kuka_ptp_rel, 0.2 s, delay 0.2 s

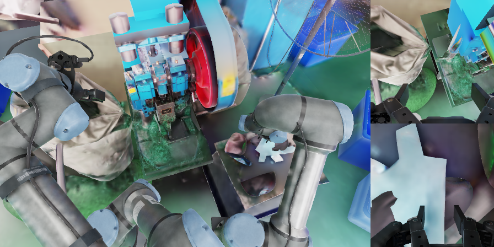R joints -103 -138 -105 -27 90 -163, 548 -491 -112, 0 0 -100, 52 86 0, 44. L joints -44 -53 -112 -85 69 41, 370 288 463, 48 -2 -88, 0 -100 3, 88. Camera -96 -47 1053, 54 1 -84, 2 -100 0

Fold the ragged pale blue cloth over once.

R: PTP_REL {A1 0.03, A2 -0.27, A3 0.06, A4 0.17, A5 0.00, A6 0.03}
R: GRIP(43.6)
